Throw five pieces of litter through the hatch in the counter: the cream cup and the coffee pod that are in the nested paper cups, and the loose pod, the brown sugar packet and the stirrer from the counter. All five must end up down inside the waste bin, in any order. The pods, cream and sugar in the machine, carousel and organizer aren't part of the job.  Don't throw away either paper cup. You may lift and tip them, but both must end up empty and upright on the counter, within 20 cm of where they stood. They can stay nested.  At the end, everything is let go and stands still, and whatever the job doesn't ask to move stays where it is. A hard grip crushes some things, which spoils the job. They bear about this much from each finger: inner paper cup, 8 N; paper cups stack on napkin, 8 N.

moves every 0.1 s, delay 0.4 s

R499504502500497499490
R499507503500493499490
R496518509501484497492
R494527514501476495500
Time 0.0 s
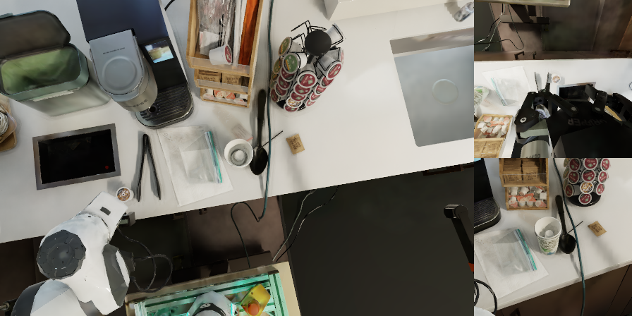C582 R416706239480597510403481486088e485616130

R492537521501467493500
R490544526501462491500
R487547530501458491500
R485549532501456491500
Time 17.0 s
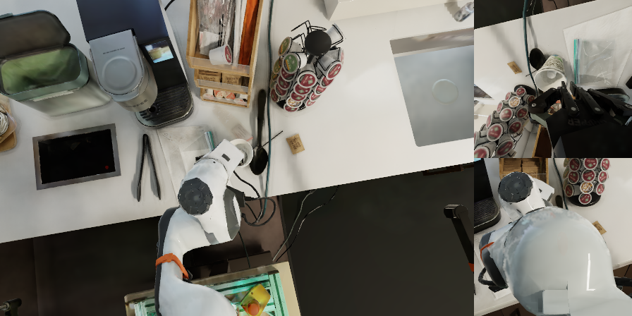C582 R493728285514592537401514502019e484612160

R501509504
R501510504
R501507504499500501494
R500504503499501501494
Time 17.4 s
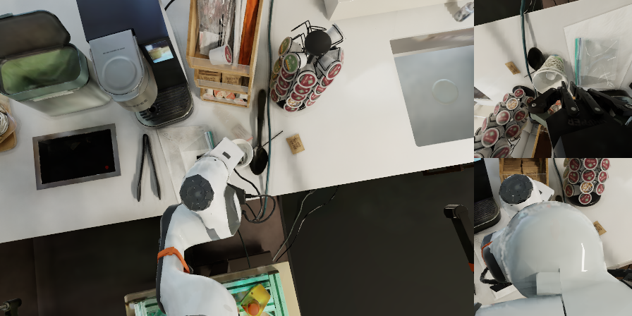C582 R493731286514592537401514502019e483612164

R500501502500500501495
hold
hold
hold
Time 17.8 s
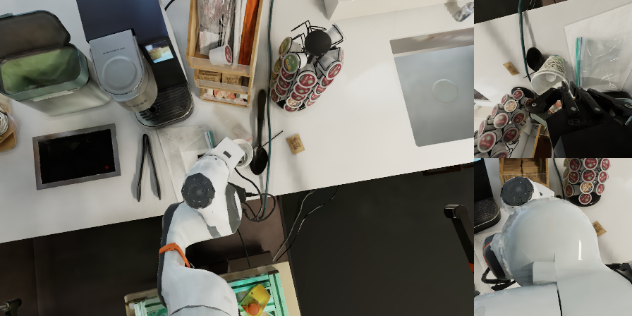C582 R493734287514592536401514502015e483612167

hold
hold
hold
hold
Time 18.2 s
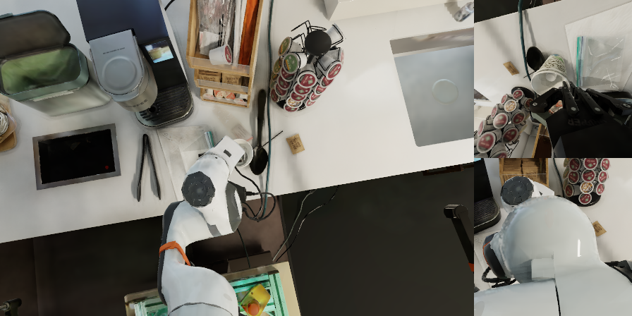C582 R493734287514592536401514502012e483613168

hold
hold
hold
hold
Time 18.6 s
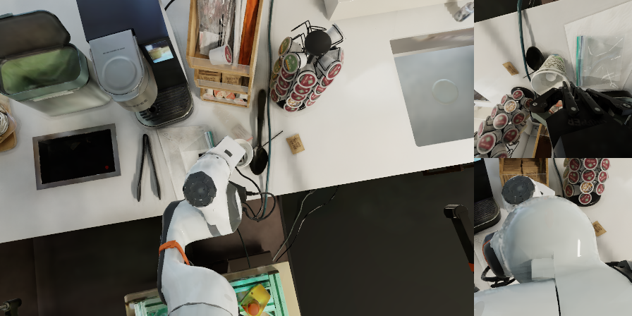C582 R493734287513592536401513502012e483613168

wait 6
R499500499500501500494
R499500499500501500494
R499500500500501500495
hold
hold
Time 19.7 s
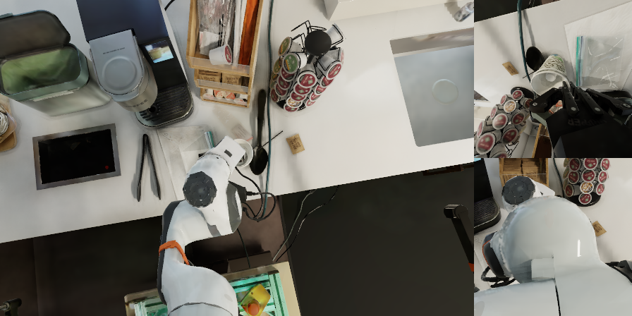C582 R493734287513592536401513501012e483613168

hold
hold
hold
hold
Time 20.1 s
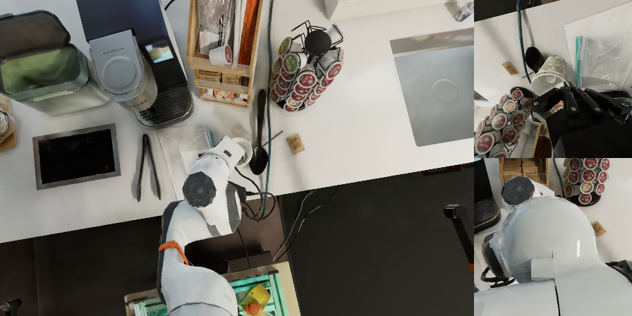C582 R493734287513592536401513501007e483613168

hold
hold
R502500500
R502500500
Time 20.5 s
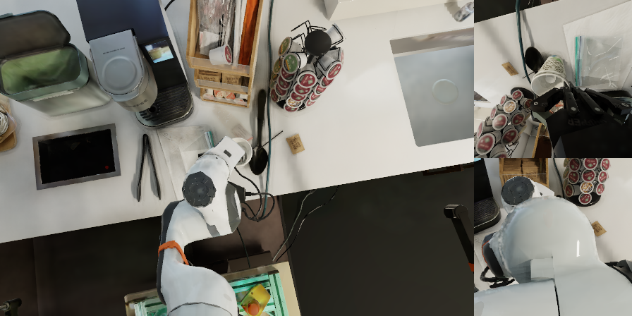C582 R493734287513592536401513502007e483613168

R502500500
R502500500
R502500500
hold
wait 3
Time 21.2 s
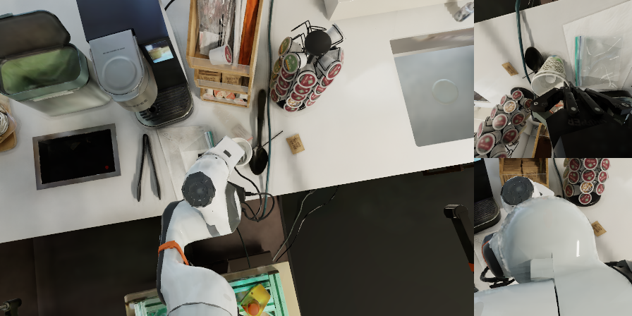C582 R493734287513592536401513502007e483613167

hold
R500490500
R500481499
R497472499
R494465499
R487462498
R481462497
R483473497
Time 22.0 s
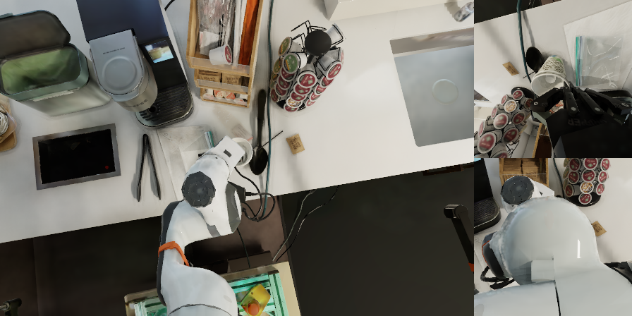C582 R493733287513592536401513502007e483612166

R487483498
R492492498
R494496499
R495498499
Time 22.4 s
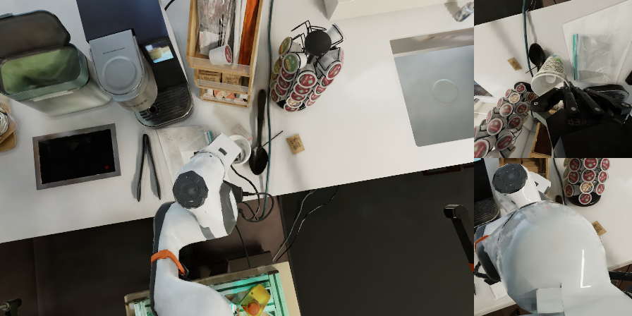C582 R491723287514592537401515502007e483612160

R495498500
R495497500
R496497501
R499497501
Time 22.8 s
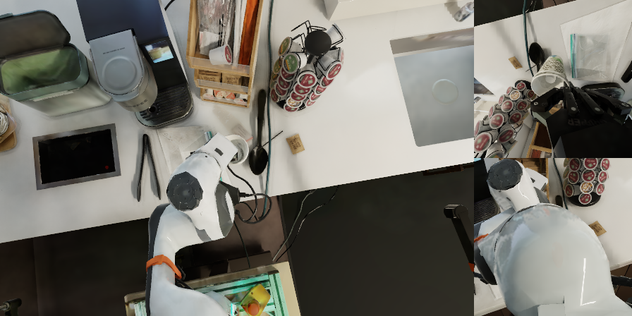C582 R489721287515592537401515502007e483612157

R501499500
hold
hold
hold
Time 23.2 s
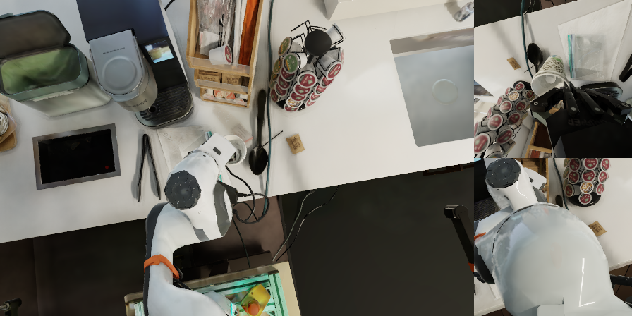C582 R488720287514592536401513503007e483612157

hold
hold
hold
R503507500
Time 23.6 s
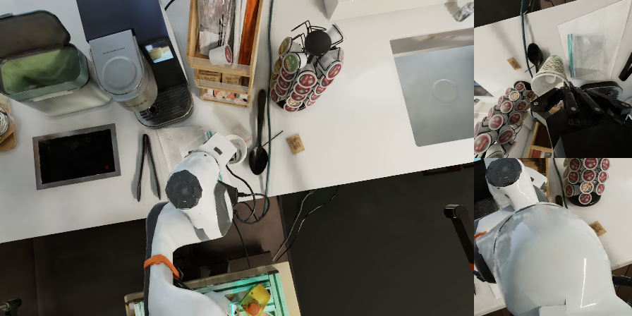C582 R488720287513592536401513503007e483612157

R506513500
R511524501
R515533502
R513534504
